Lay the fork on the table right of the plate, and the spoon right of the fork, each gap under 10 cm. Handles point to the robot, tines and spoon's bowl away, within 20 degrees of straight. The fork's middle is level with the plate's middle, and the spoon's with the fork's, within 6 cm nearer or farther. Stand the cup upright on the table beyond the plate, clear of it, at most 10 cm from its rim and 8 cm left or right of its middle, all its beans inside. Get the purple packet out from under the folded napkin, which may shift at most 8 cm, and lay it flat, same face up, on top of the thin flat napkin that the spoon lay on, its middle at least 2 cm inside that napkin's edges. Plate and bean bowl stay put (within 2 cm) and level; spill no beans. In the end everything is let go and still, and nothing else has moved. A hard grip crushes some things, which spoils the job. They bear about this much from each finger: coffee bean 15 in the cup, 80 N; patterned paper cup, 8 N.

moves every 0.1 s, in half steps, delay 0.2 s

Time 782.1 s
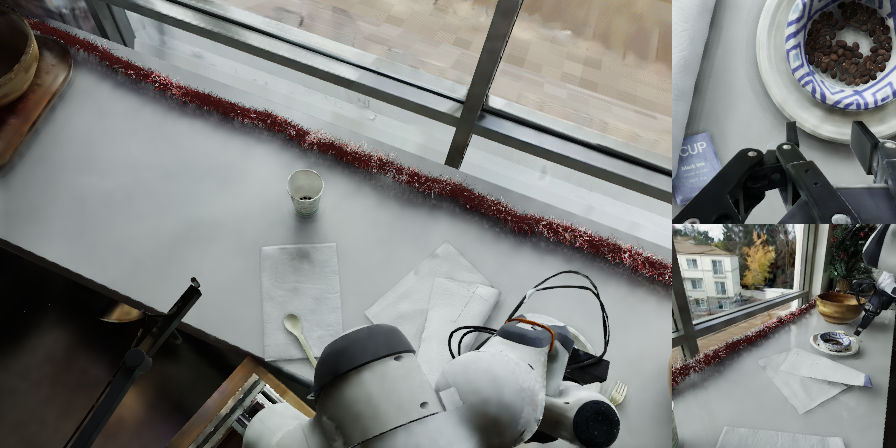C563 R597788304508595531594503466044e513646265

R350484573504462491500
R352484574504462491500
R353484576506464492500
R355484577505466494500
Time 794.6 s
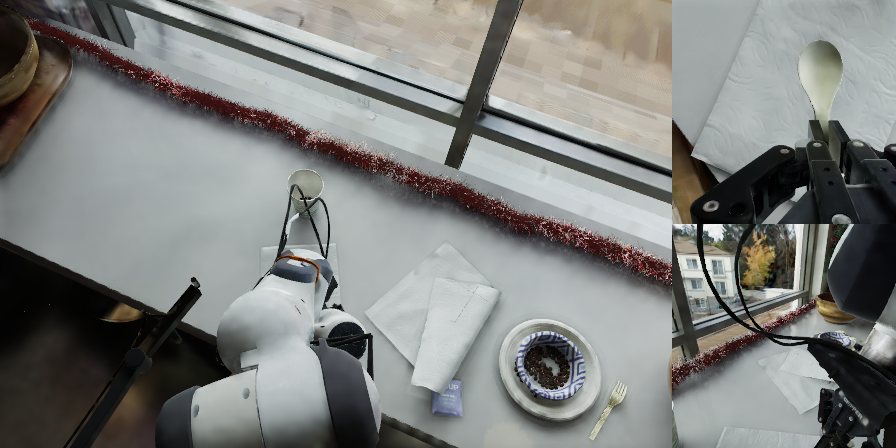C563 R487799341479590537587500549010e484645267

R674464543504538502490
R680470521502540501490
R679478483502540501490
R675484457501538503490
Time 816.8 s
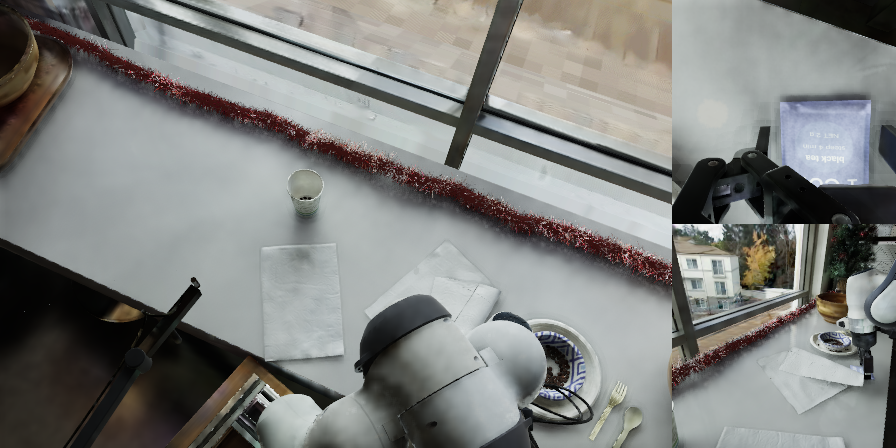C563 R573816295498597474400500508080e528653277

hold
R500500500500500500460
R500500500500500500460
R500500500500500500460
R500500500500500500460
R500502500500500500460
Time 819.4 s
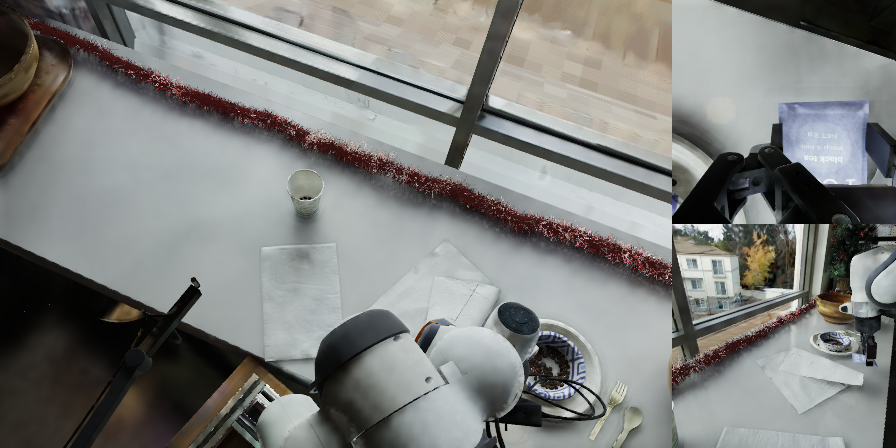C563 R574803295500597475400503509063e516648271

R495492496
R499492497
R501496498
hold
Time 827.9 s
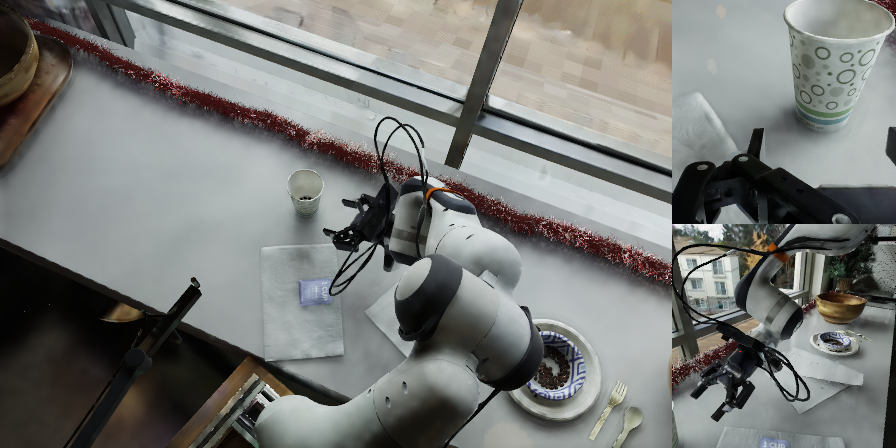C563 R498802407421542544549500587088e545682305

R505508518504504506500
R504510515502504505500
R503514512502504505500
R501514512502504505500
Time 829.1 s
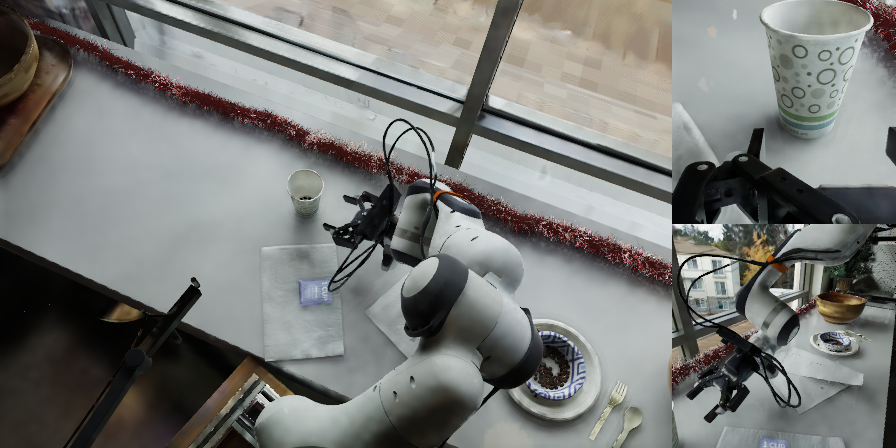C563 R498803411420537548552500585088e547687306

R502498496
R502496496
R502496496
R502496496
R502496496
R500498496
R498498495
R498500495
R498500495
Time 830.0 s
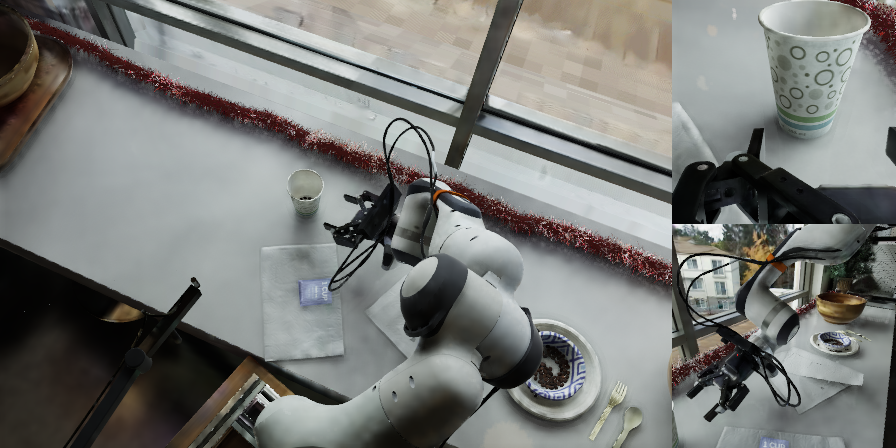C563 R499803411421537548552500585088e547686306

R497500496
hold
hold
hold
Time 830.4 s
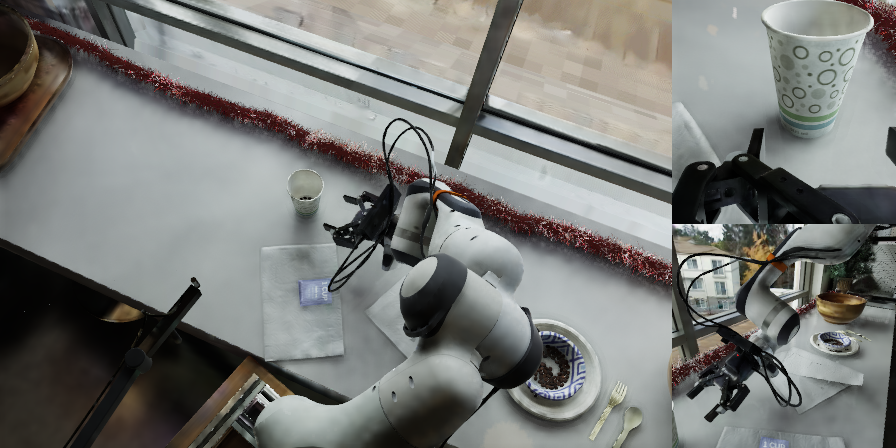C563 R498803411421537548552500586088e547686306

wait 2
R495500506
R488502512
R472504527
R459506540
R448508549
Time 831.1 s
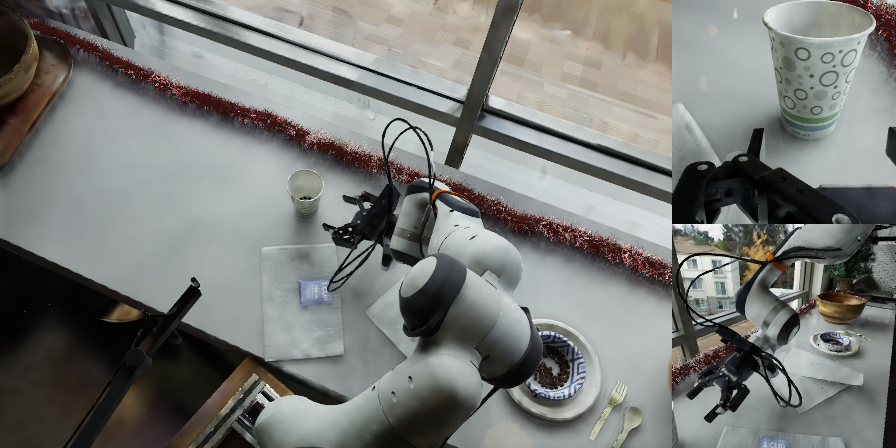C563 R498803411420537548552500586088e546686307

R445510556
R449514556
R452516555
R463520546
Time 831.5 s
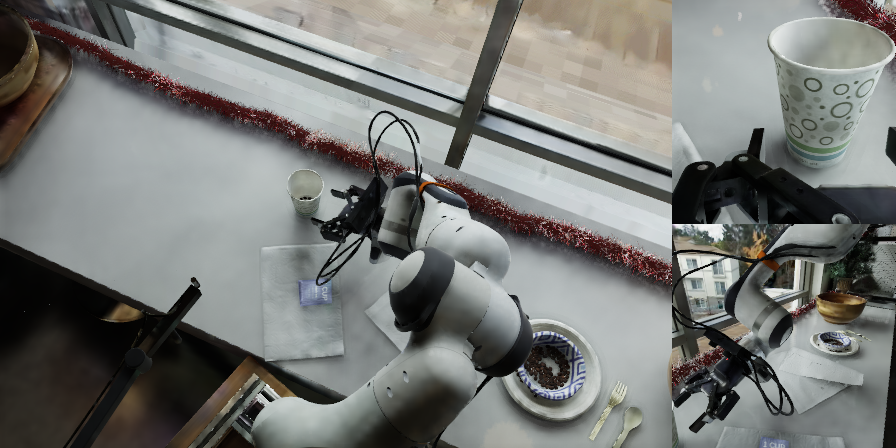C563 R490802414419537546550500587088e543686310

R470520541
R480520533
R486518529
R495518524
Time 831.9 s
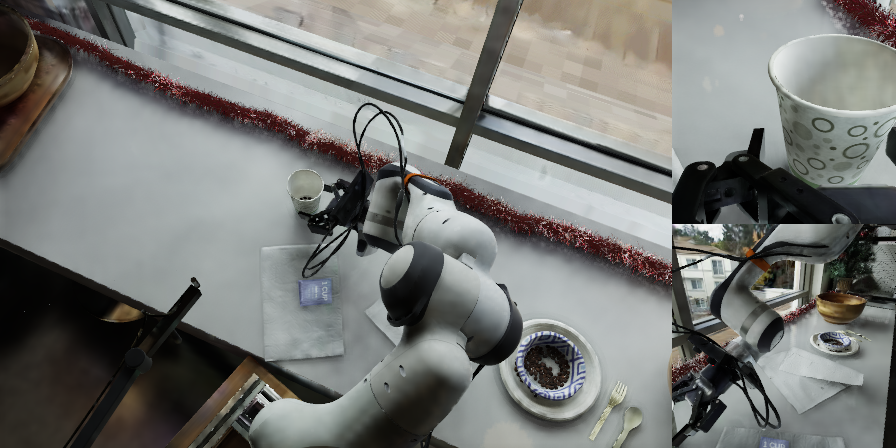C563 R483802418419537546550500587088e541687313

R500518524
R502518523501506498490
R502518523501504498490
R502516523501504498492
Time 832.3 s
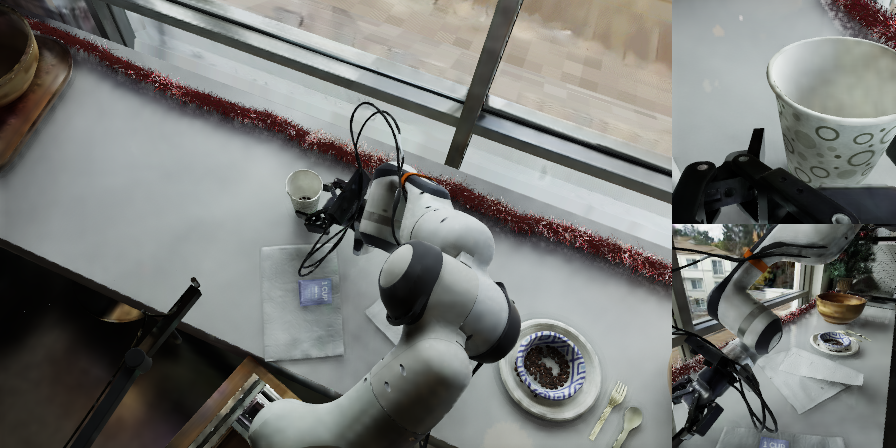C563 R481802419419537546550501587087e541687314

R500516522
R500516518
R499512511
R502508505
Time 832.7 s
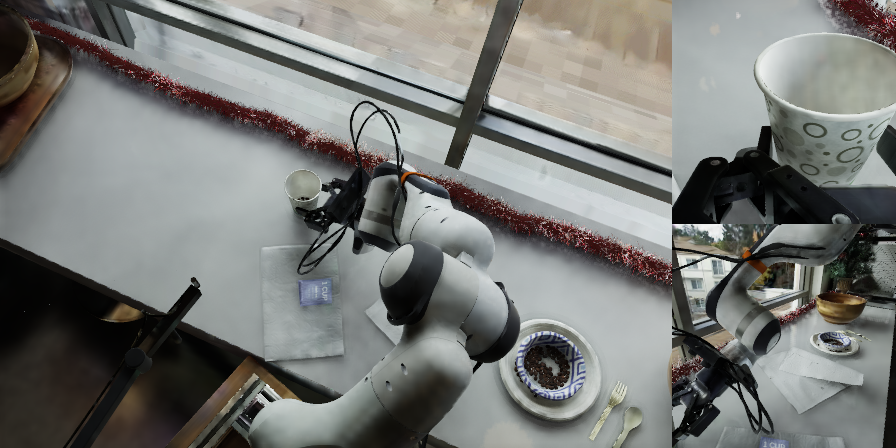C563 R482803420420538547551501586078e541689314

hold
hold
R502496496
R498484490
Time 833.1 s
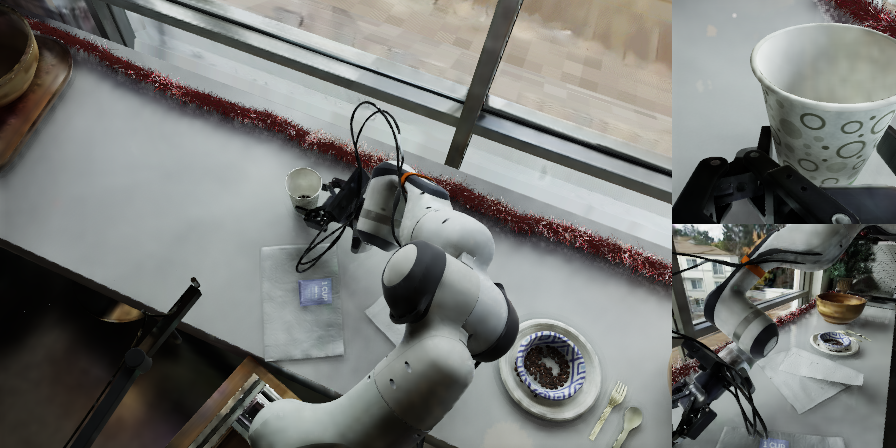C563 R481804422421537548552501585078e542691315

R494474484
R493464481
R494456475
R497444474
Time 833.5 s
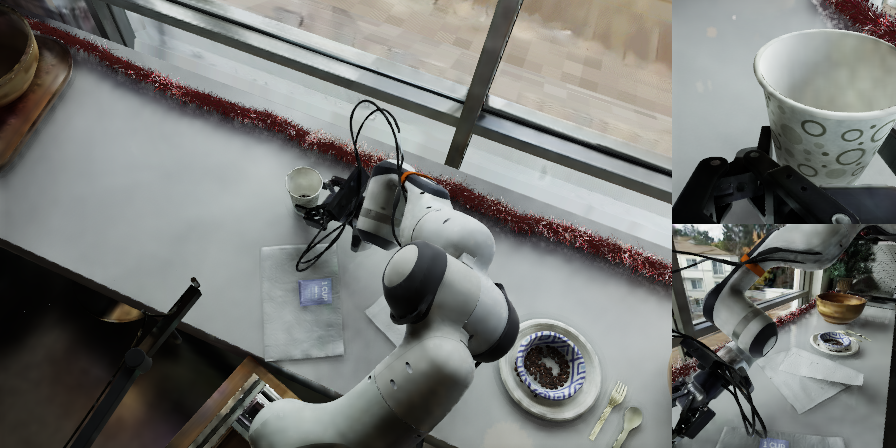C563 R481803422420537548552500586078e542691314

R499432473
R500422476
R500416476
R500420476494502499500
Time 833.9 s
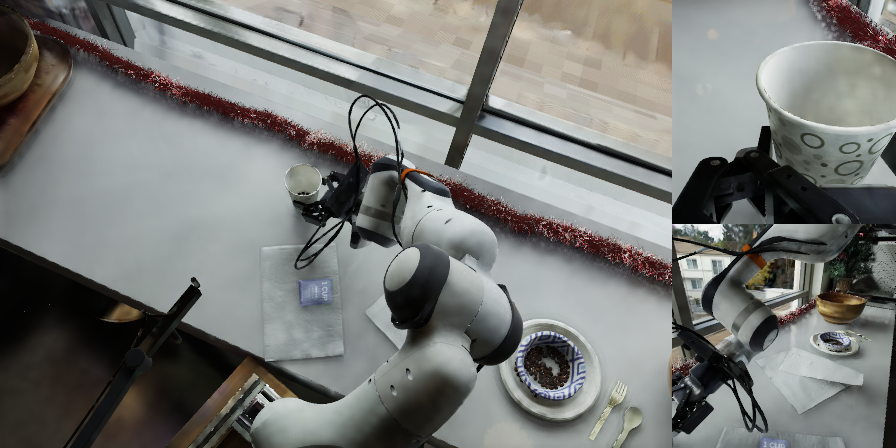C563 R480798422420536548551499586078e542688313

R499428473493502501500e458422467
R499444473493502501500e462436473
R498458472494500504500
R497470474494500504500
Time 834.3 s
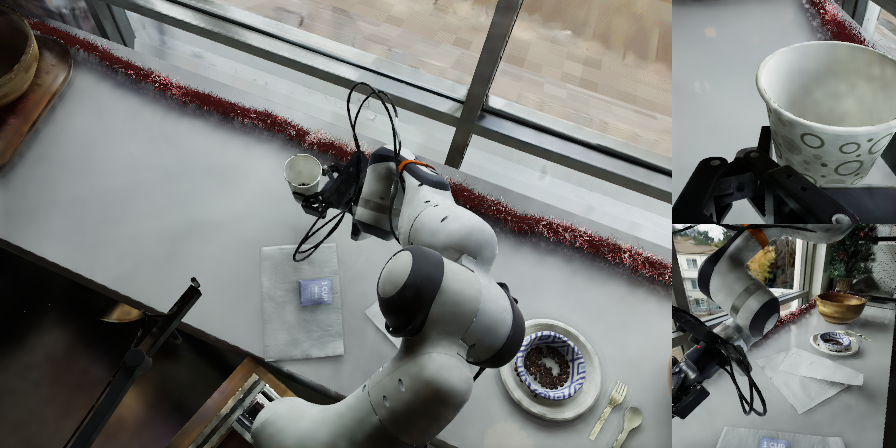C563 R481788423421537549551497586078e539681309

R496478476496500505500
R498482477496500505500
R497482479496500505500
R499482479496500505500
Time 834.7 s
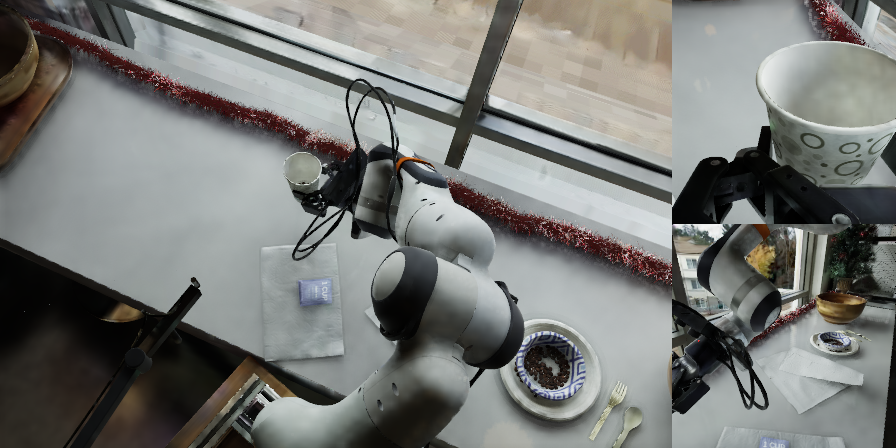C563 R481785422421538548551498586078e537677308

R501484483
R502488487
R502492492
hold
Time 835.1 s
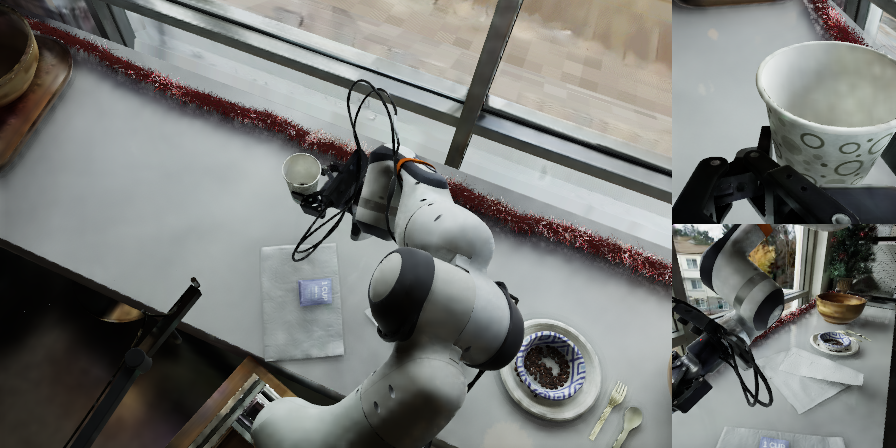C563 R480783420420537548551500586078e536675307

hold
R498504504
R498506504
R497504505
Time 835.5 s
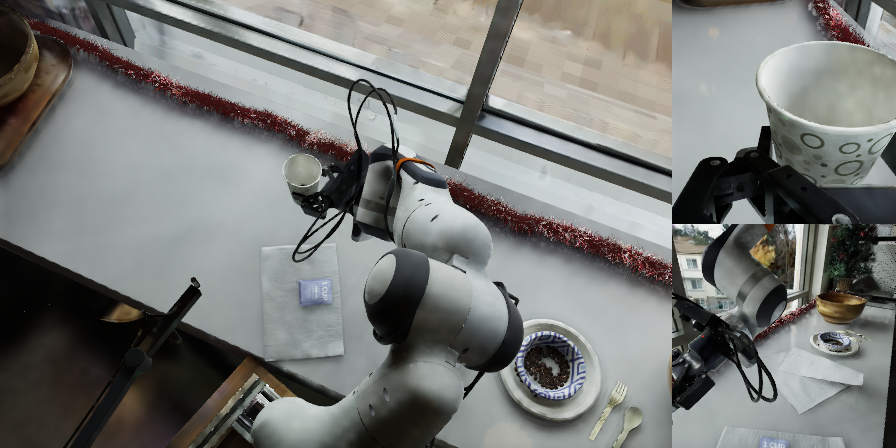C563 R481782419421538548551500586078e535673306

R497504505
R497504505
R497504505
R499504506
R501502507
R501502507
R501502507
R502502505
R500502504
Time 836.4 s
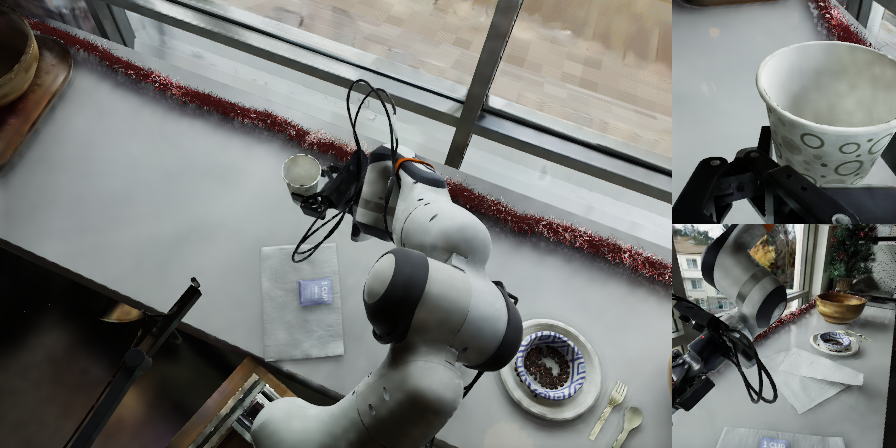C563 R480782419420538547551501586078e535673306

hold
hold
hold
hold
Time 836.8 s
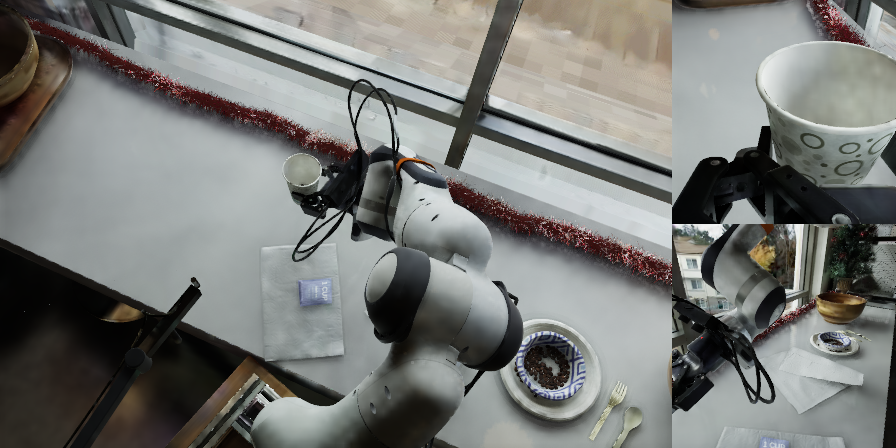C563 R480783419420537548552501586078e535674306

hold
R509498495501502498500
R517498492501504498500
R541494484501510498500
R563490475501514498500
R595484459501520498500
R617480445501526498500
R636474432501530498500
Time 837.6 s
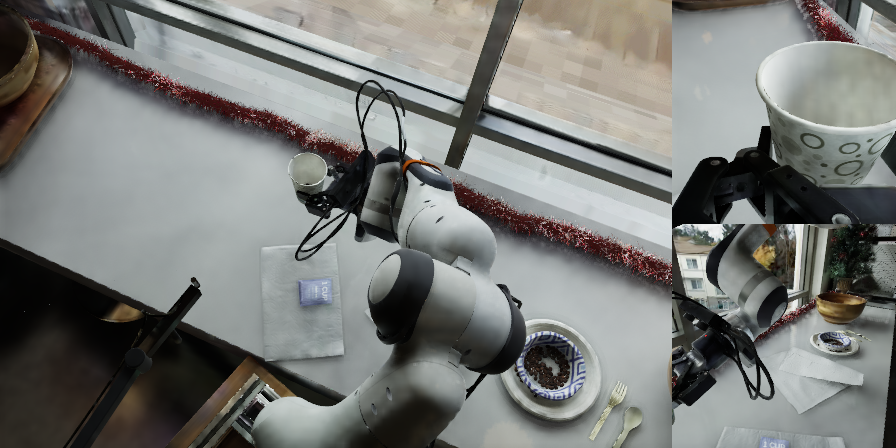C563 R485783420422537551555501583078e537674305

R646472425501532498500
R652474422500532496500
R652480422500532496500e479444432
R649482424499532497500
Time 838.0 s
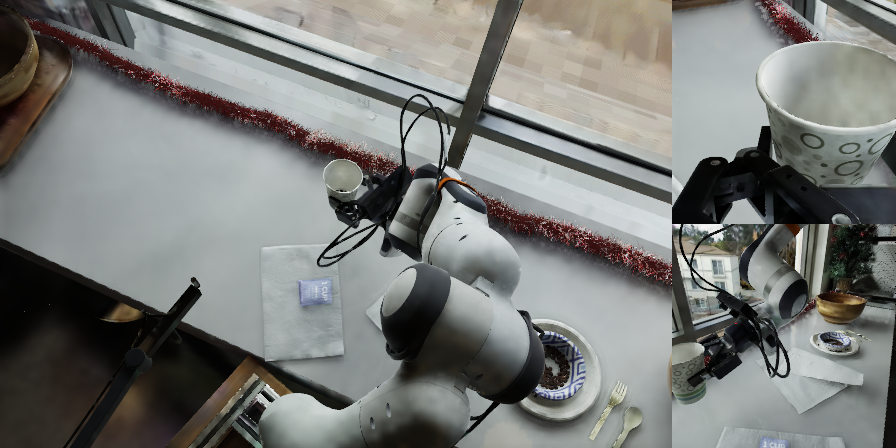C563 R507781414432537563568501573078e540670296

R644486429501532498500
R643486431501532498500
R644486433501532498500
R645488432501534498500
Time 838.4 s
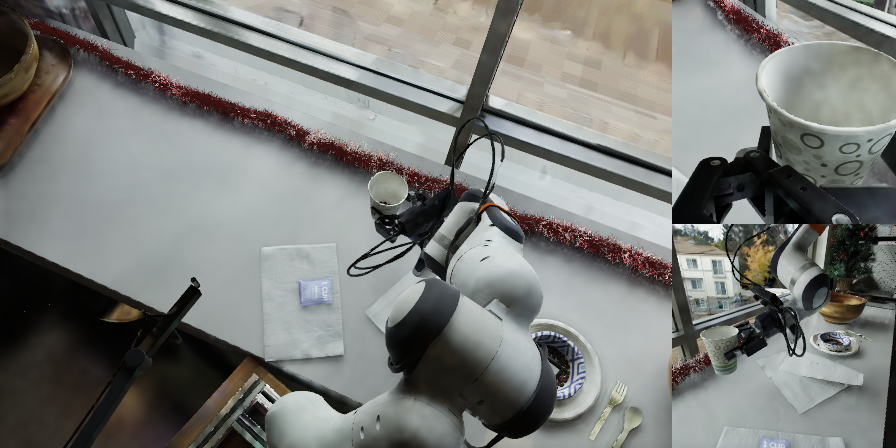C563 R532781406444537574580501560078e540665289

R645488432501534498500
R644488429501534498500
R643488428503534499500
R643488431503534499500
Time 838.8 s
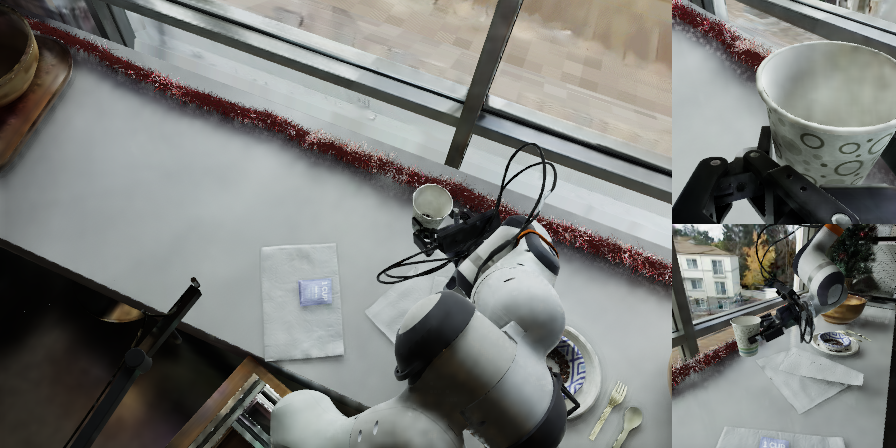C563 R556781398459538583590501544078e542664283

R644490433503534499500e500492476
R646490434503534499500e503496479
R646490434503534499500
R642492434503532499500
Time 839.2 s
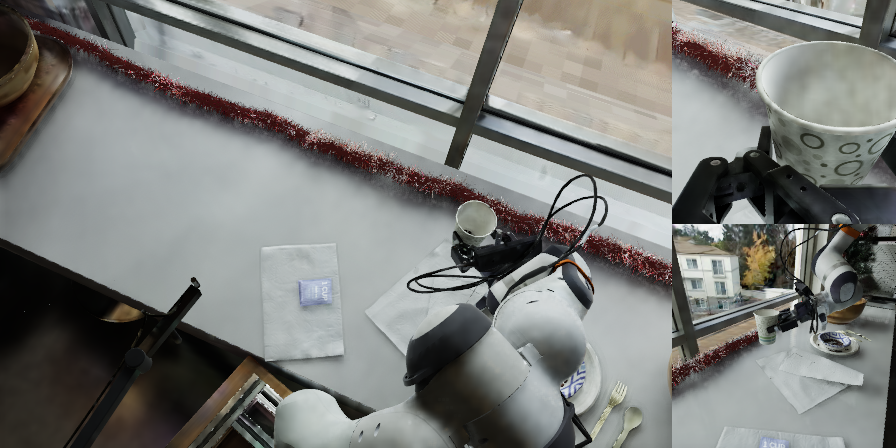C563 R576781390473538588596501529078e544664278

R642492434503532499500
R644498433502534501500
R649502433503536504500
R651510434502536505500
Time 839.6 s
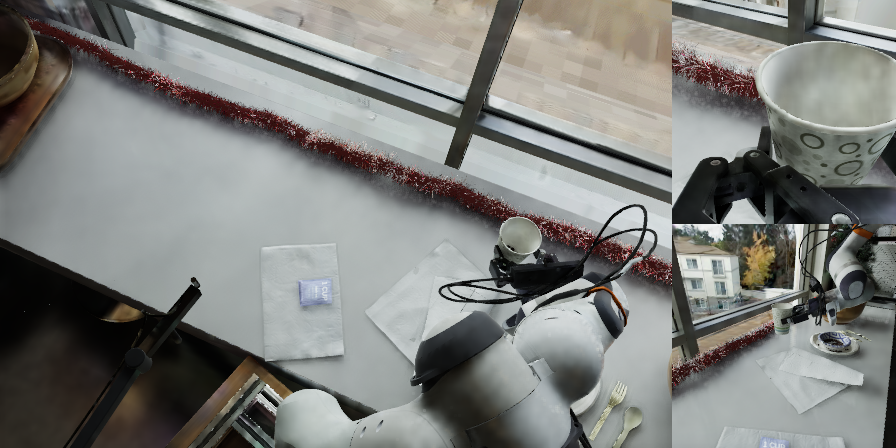C563 R602780378491538592599499510078e546665275

R653514433500538504500
R655518434500538504500
R654520436500538504500
R631530447500532504500
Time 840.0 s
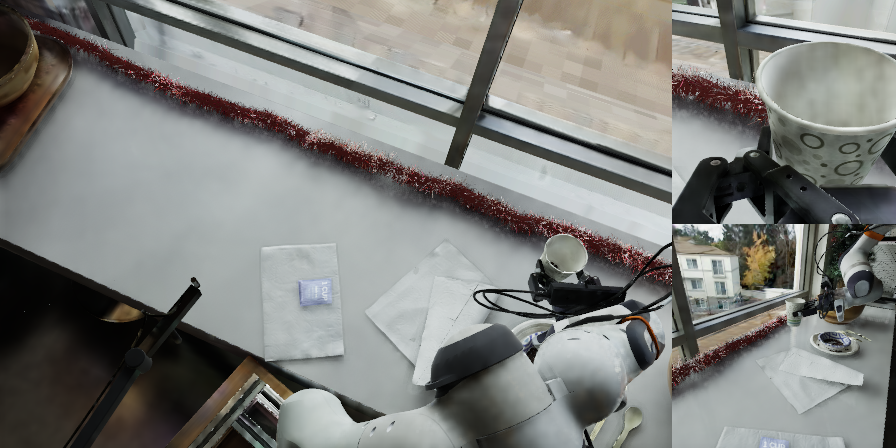C563 R624780368507537593600498493078e550667272

R609538457500526504500e539544503
R579558469499518506500e541550506
R561572478497514505500
R541584488497510505500
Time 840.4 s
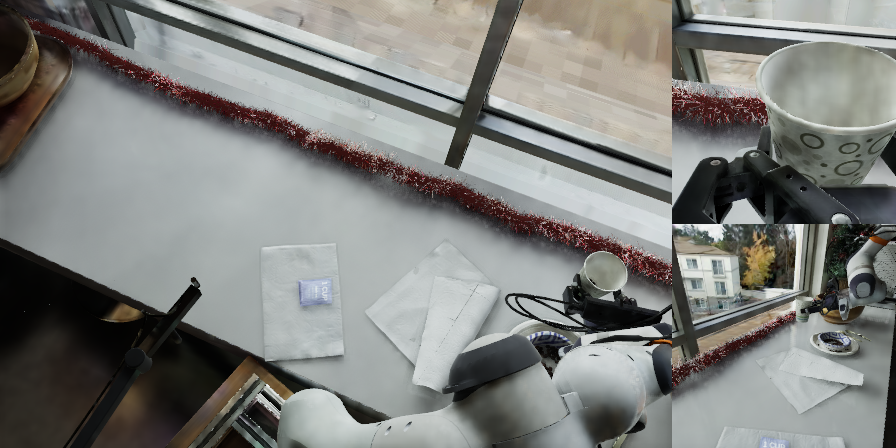C563 R641781360520536591598498480078e554672270

R531588495498506504500
R523578498
R519564498
R514552498
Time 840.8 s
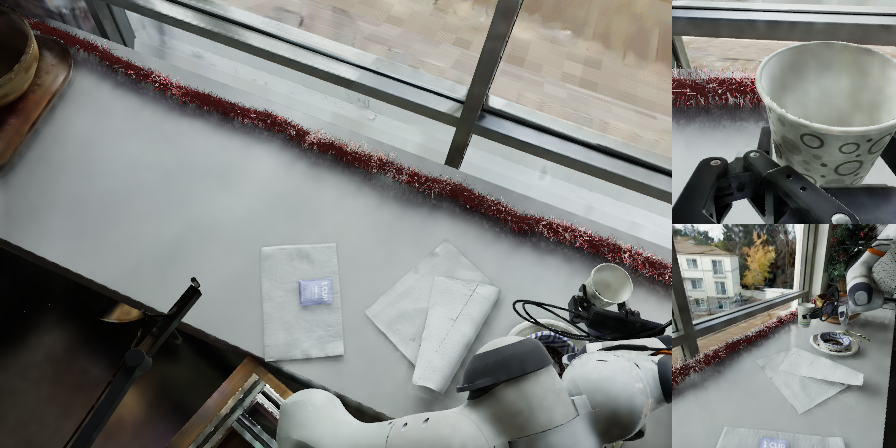C563 R648792357523537590597501475078e560680271

R510542498
R508534497
R508530497
R506522496
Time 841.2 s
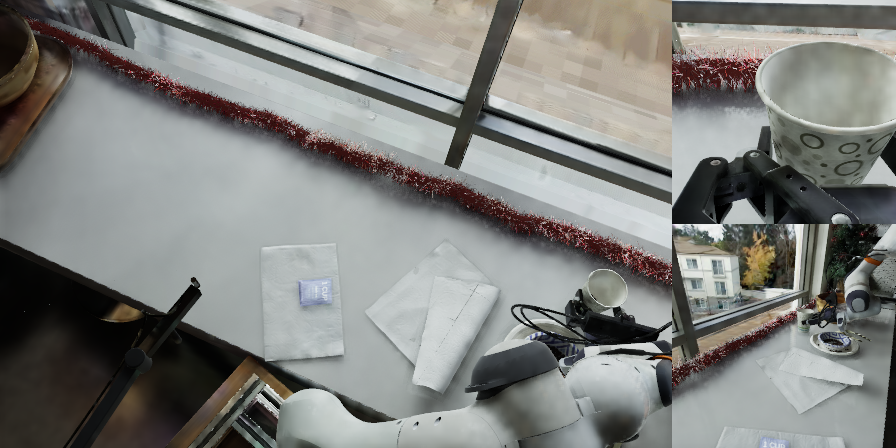C563 R649799357523537590597501475078e564685272

R506516496
R504510495498504499510
R504508495498504499510
R503508495498502499508
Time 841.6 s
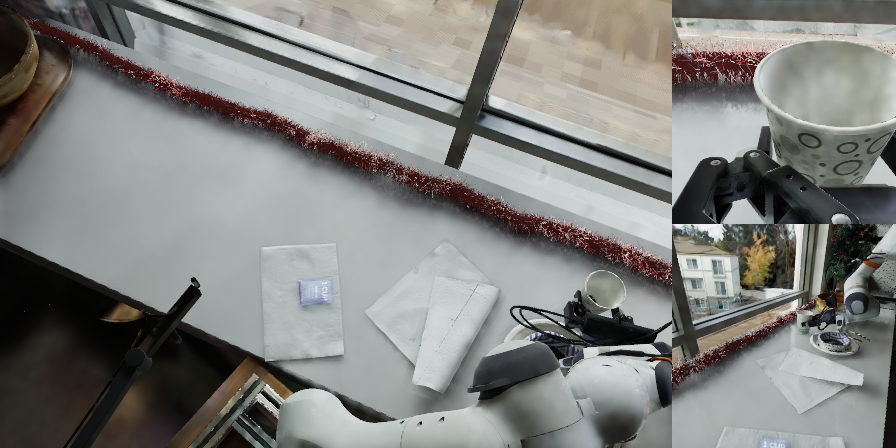C563 R650801358523537590597501475079e565687272

R503510495
R503510495
R502508496
R501506498
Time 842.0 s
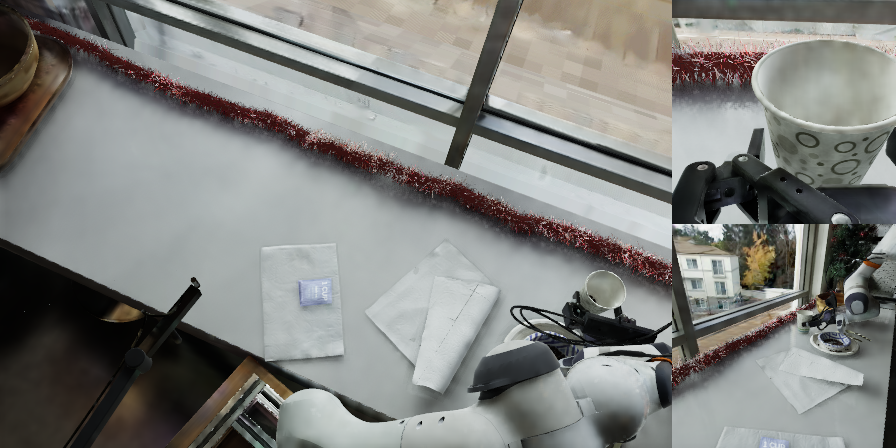C563 R650802357524537590597501474088e565687272

hold
hold
hold
hold
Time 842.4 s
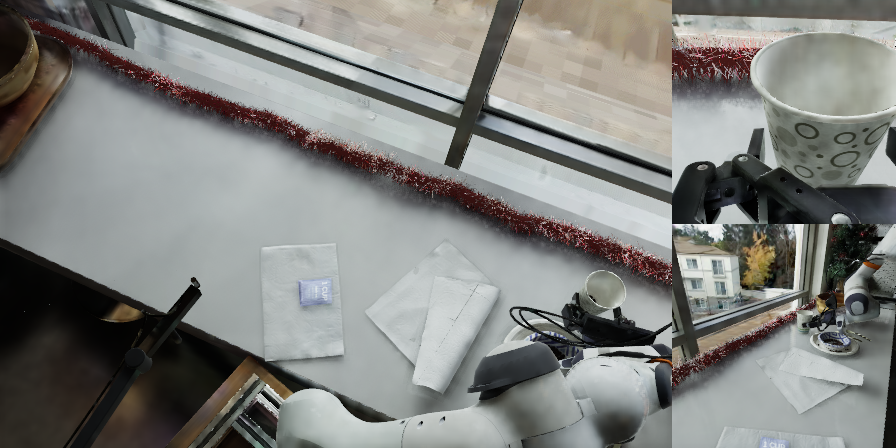C563 R650803357524538590597500474088e565687272

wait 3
R495498496
R491498491
R483498474
R477496456
R471492435
R467480420
R460442412
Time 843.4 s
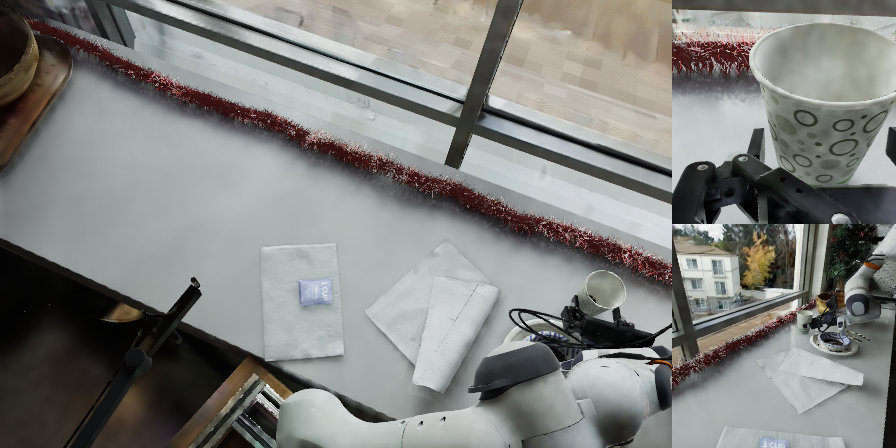C563 R650804355524539589596500473088e565687271

R453406412
R427368426495492502500
R403344439484488506500
R363350475460482514500
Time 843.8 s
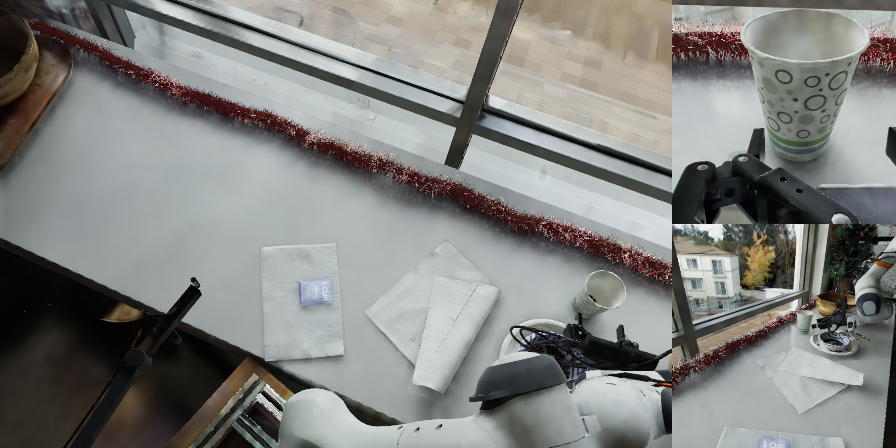C563 R649801343527539588596499471088e562681267

R335366504440480520500
R325392523427480519500
R324410534425482518500
R349432524434486513500
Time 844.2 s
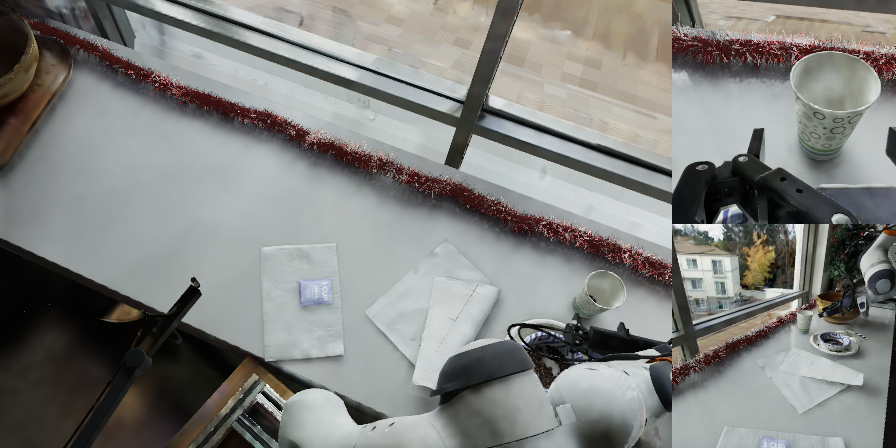C563 R639785339519551584598499478088e549665267

R375452507445490509500
R408472488461494508500
R435488478472498507500
R458498471482500505500
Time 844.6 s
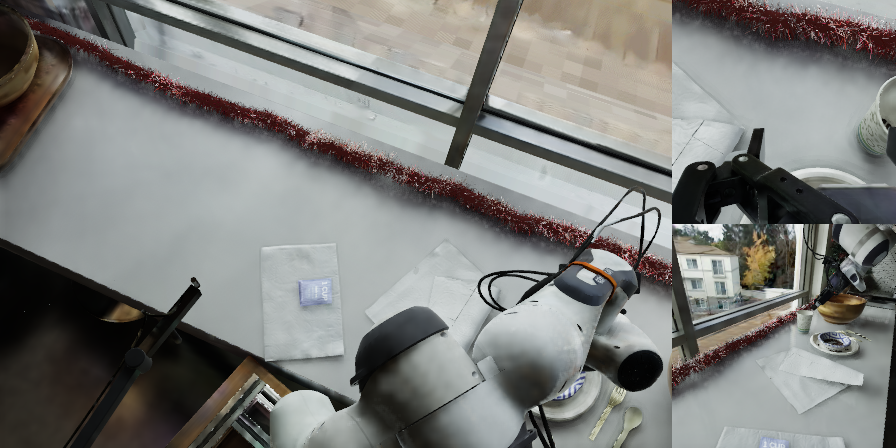C563 R617771349507579561599498490088e527652273

R472504471488502506500
R479504475493502506500
R480504477494502504500
R482502478494500504500
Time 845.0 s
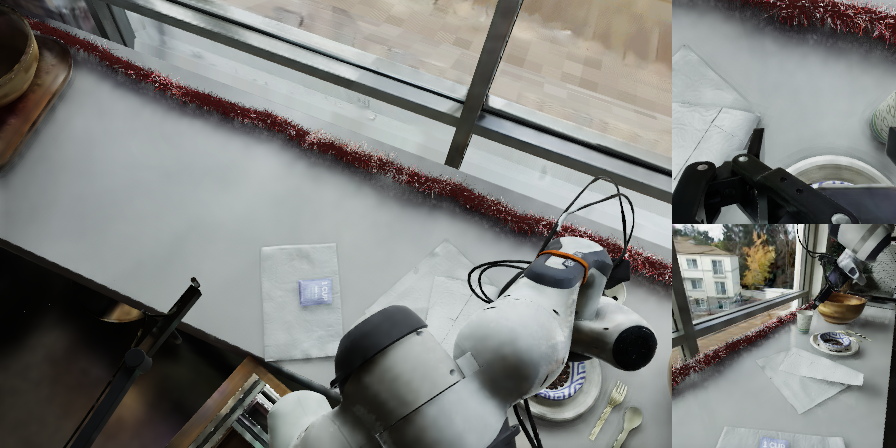C563 R613770349506583555600499491088e522650273

R481502480494500504500
R484500482
R488496488
R493496492
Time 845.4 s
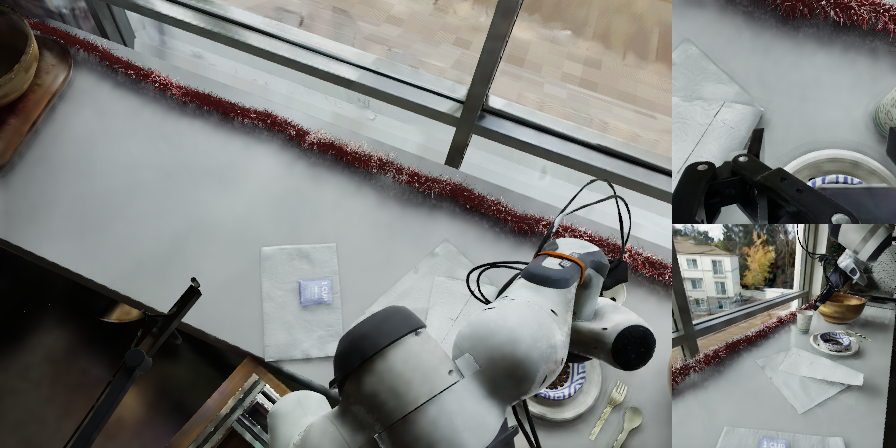C563 R612771348505584553600499491088e522650273

R495496496
hold
hold
R498502504
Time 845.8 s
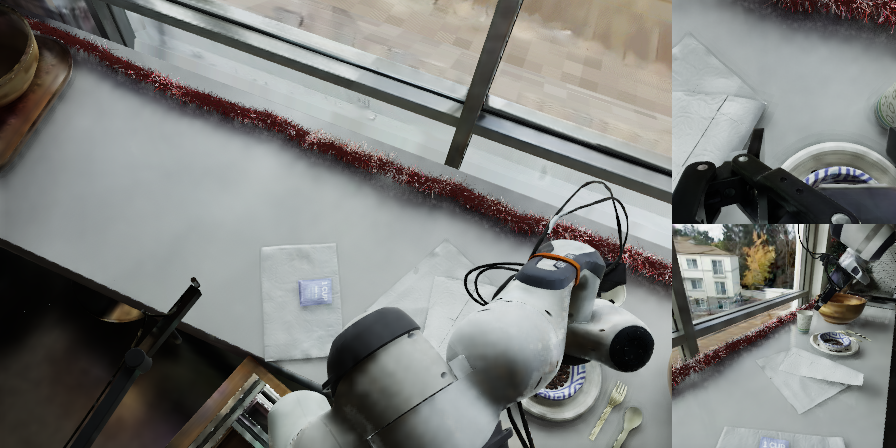C563 R611770346506585552600499490088e520649272

R498500504
R500500504
R502500505
R503500504
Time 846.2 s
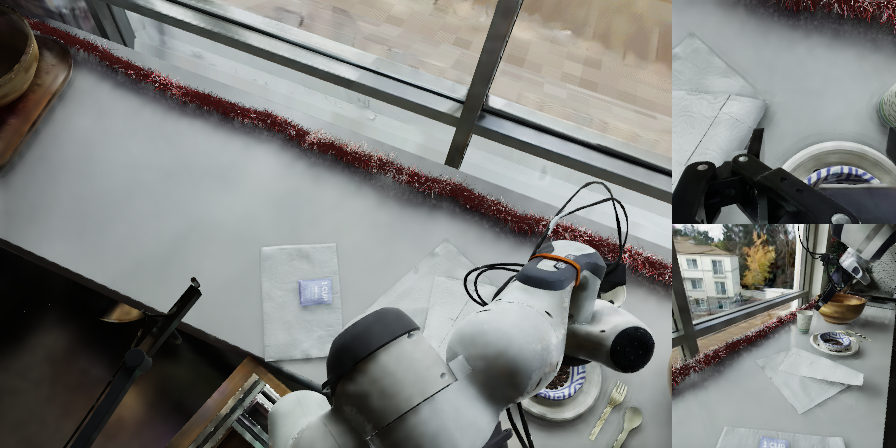C563 R610770346505585552600500491088e520649272

R503500504
R503500504
R503500504
R503500504
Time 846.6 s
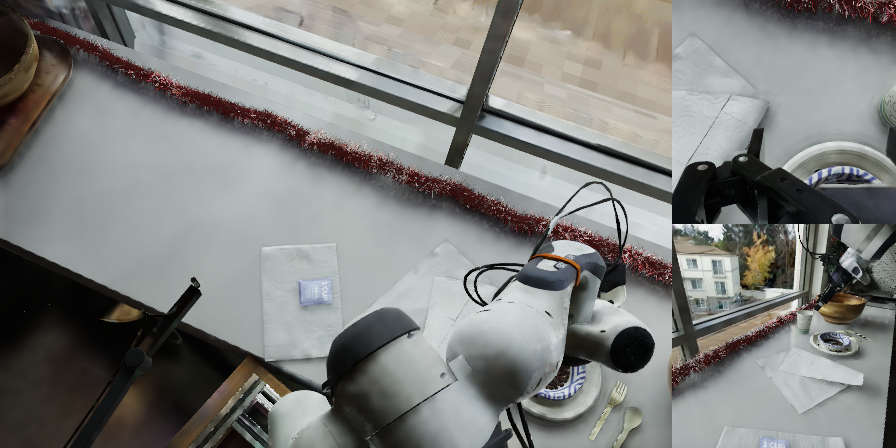C563 R610770346504585552600500491088e520649272

R503500504
R503500504
hold
hold
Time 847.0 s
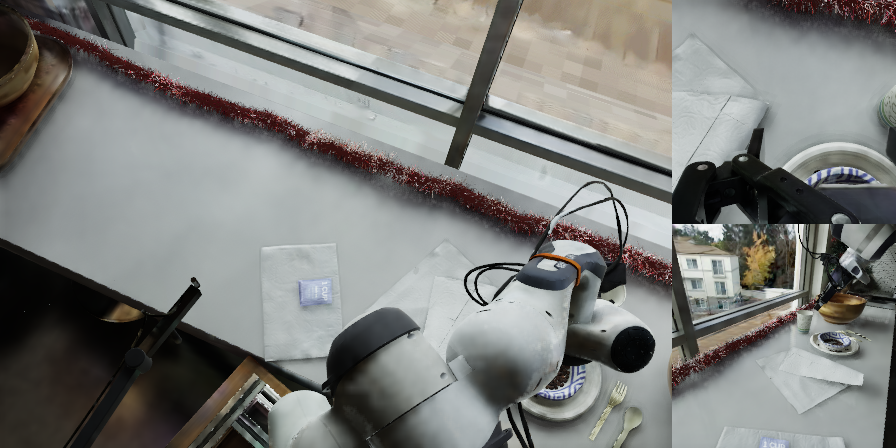C563 R610770346504585552600500491088e520649272

hold
hold
hold
hold
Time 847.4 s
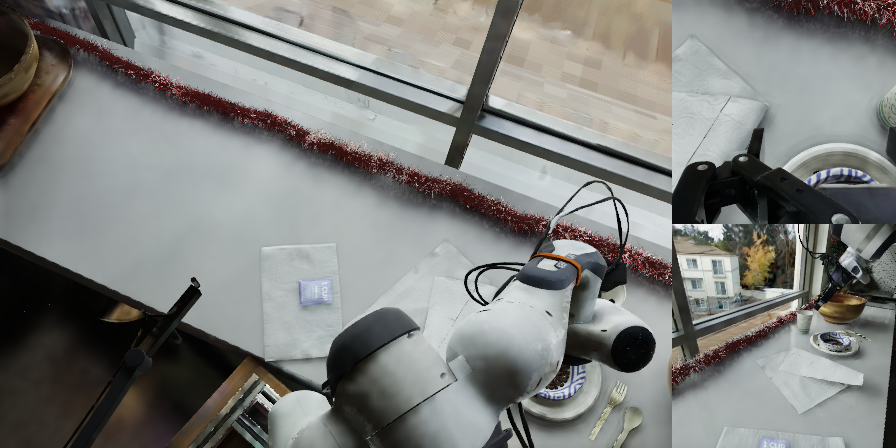C563 R610770346504585552600500491088e520649272

done
